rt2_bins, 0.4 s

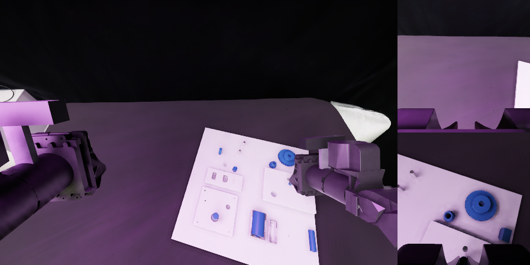R 340 -241 52, 59 2 -81, 3 -100 0, 10. L 335 248 232, 74 0 -67, 0 -100 0, 25. Camera 208 49 547, 54 -3 -84, -5 -100 0

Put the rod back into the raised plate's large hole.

0 128 128 128 127 128 127 255 128 128 128 128 128 128 170
